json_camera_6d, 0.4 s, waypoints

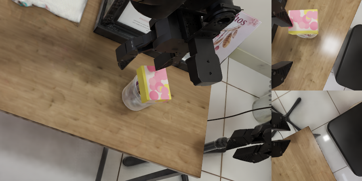R 234 137 739, -44 31 84, -68 -72 -8, 21. L 7 -56 680, -43 31 85, -89 1 -46, 80. Camera 715, 43 -32 -84
{"right": {"position": [0.234, 0.137, 0.739], "rotation": [-0.583, 0.614, -0.532, -0.685, -0.724, -0.085], "gripper": 0.021}, "left": {"position": [0.007, -0.056, 0.680], "rotation": [0.154, 0.949, -0.275, -0.889, 0.012, -0.459], "gripper": 0.080}}

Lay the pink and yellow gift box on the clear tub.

{"right": {"position": [0.234, 0.136, 0.740], "rotation": [-0.583, 0.615, -0.531, -0.685, -0.724, -0.085], "gripper": 0.020}, "left": {"position": [-0.010, -0.065, 0.666], "rotation": [0.150, 0.950, -0.274, -0.889, 0.008, -0.459], "gripper": 0.080}}
